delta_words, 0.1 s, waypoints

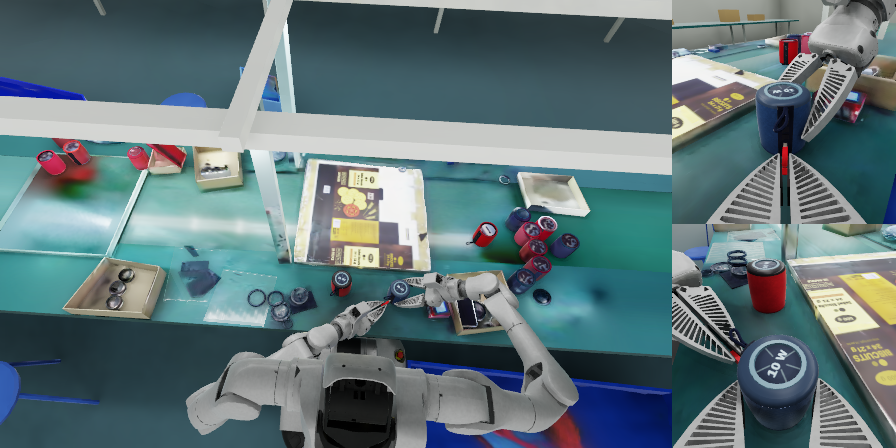R 267 1293 500, -71 67 19, 26 0 96, 81. L 193 1297 453, 70 48 52, 60 0 -80, 6. Camera 1336, 2 85 53, 100 -2 0

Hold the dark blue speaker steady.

R right 0 tipaway 0 close 6 L right 1 down 3 near 3 tipaway 1 ccw 2 tipright 1 close 6
